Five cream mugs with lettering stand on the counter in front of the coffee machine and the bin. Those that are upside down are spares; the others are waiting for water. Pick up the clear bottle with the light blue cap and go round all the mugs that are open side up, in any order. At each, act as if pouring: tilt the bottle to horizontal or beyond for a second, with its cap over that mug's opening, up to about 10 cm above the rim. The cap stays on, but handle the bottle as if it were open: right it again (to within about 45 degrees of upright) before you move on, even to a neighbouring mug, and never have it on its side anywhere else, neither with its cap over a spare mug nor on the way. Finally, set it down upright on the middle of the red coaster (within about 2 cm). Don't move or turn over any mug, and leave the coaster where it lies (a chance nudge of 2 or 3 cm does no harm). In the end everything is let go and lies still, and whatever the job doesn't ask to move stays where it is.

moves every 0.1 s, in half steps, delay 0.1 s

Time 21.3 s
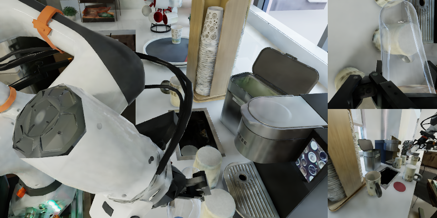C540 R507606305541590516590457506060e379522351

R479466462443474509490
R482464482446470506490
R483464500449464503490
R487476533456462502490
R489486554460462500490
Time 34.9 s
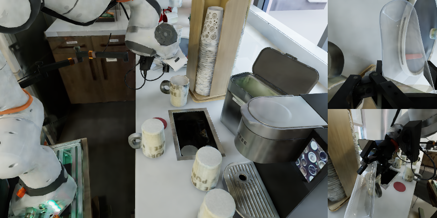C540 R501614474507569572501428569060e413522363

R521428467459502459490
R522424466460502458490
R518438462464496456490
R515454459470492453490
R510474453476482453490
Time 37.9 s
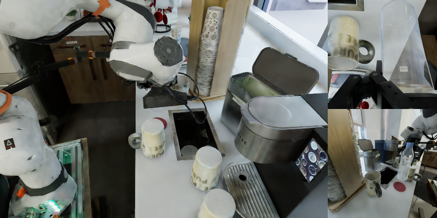C540 R487619420485574566402498481060e393520340

R504572482493480493490
R507562487494486494490
R510552490494490494490
R511548494496492493490
R513544496496494493490
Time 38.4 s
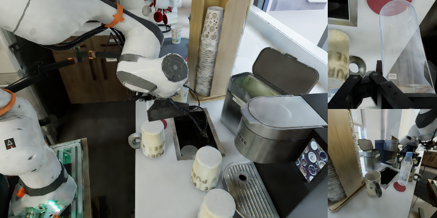C540 R486628418481575563404497474060e399519343

R511540497497494494490
R511536497497496494490
R513534496499496493490
R513534496499496493490
R511532497499496493490
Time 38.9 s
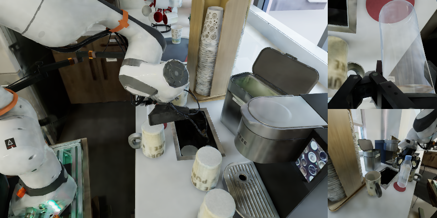C540 R486632417480575562404497472060e402519345

R511526497497498494490
R511522497497498494490
R511516497499498493490
R511514497499498493490
R510514496500496494490
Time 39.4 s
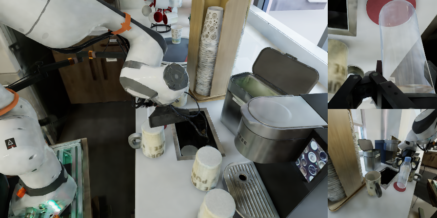C540 R486634417480576563404498473060e404519346

R508514497499496496490
R508514497
R507510499
R506504500
R504500501
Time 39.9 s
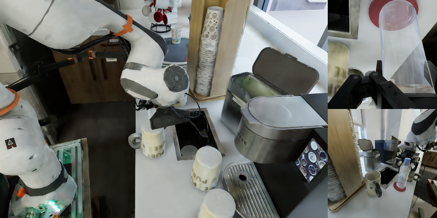C540 R487636417481576562404499471060e405519346

R504500501
R504500501
R504500501
R504500501
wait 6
R499500499500500500528
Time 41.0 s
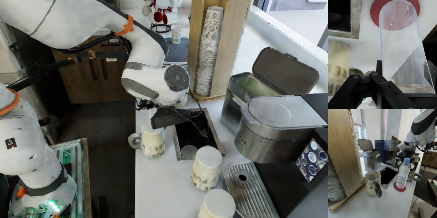C540 R487636417481576562404500471060e405519346

R499500499500500500528
R499498499500500500528
R496502499500500500521
R492504497499500501512
R492506497
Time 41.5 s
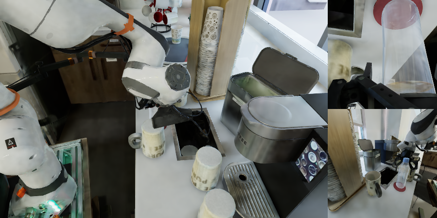C540 R488635417481576562404500471088e405519346

R492506497
R492506497
R492506497
R492504497
R496502499
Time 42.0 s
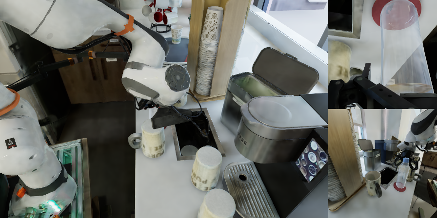C540 R488636417481576562404500471088e405519346

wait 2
R501484490
R504470482
R508452472
R511436460
R514424452
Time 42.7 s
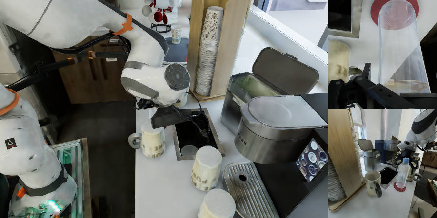C540 R488633415481576562404500470088e403519345

R515416448
R515414448
R515414448
R514416449
R512420450
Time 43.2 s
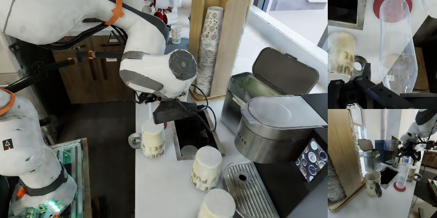C540 R490619407481576562404501471088e396520340

R512426453
R511430455
R508450466
R507468476
R503484483
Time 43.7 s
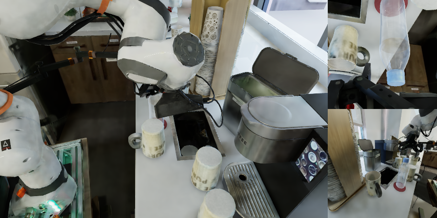C540 R492609402482576563404501471088e392520338

R503492486
R503494486
R504494487
R504494490
R504494493
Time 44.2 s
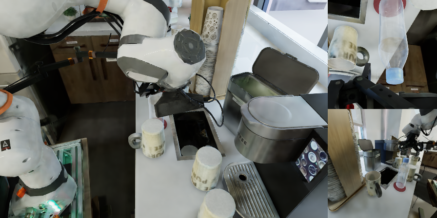C540 R492608401481576562404500471088e392520338

R504498496
hold
hold
hold
hold
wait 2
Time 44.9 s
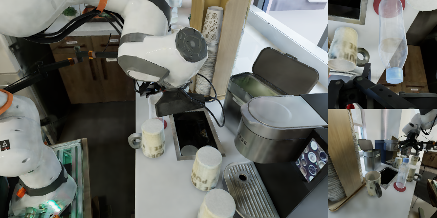C540 R492608400481577561404499471088e392520338

hold
hold
hold
hold
hold
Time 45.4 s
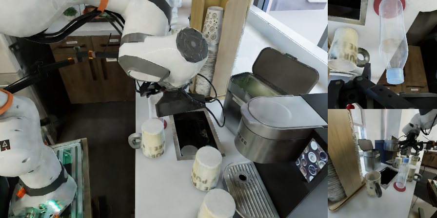C540 R492608400481577561404499471088e392520338

hold
hold
hold
hold
hold
